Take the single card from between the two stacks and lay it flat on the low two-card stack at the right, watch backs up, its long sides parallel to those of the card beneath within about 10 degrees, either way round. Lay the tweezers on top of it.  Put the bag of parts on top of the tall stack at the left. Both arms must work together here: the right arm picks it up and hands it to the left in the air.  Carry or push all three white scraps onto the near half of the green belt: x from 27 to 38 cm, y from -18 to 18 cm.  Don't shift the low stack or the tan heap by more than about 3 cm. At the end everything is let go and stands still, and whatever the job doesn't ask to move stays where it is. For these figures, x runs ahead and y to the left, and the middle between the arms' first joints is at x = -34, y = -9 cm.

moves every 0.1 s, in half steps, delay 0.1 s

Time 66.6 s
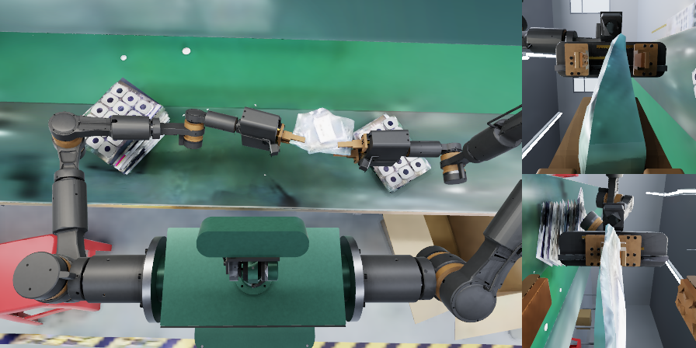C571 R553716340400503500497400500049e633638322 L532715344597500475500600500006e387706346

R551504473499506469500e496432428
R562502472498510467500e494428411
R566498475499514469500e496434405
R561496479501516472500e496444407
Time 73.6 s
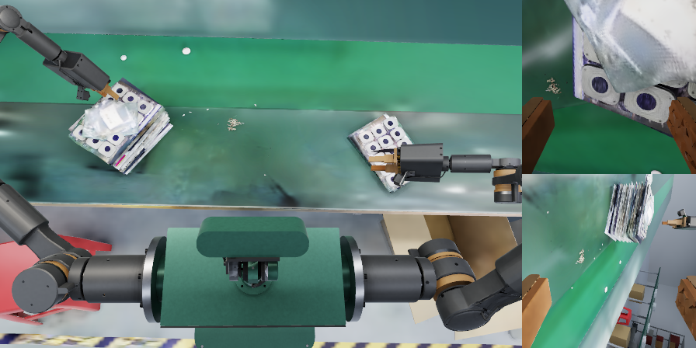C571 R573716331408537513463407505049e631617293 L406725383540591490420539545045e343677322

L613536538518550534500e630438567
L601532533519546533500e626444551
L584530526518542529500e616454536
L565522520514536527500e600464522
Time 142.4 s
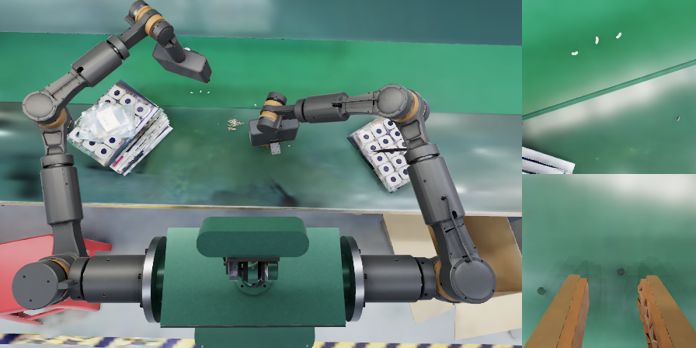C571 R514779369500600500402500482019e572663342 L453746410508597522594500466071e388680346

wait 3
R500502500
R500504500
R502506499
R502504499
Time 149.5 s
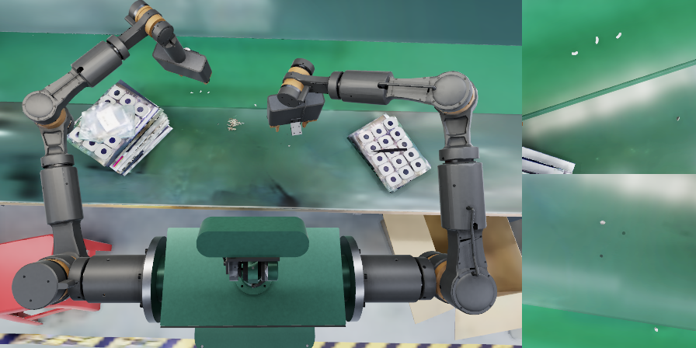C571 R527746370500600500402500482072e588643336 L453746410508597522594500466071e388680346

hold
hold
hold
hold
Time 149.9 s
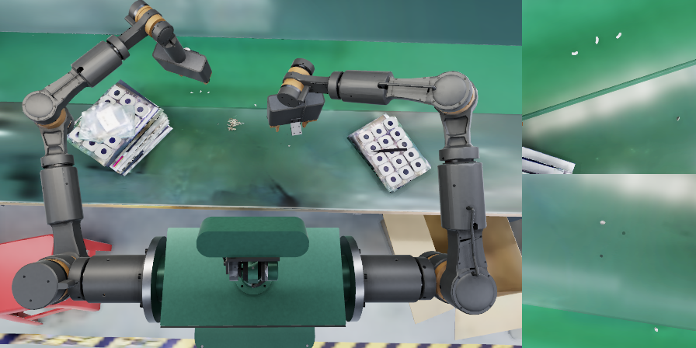C571 R527746370500600500402500482072e588643336 L453746410508597522594500466071e388680346

done
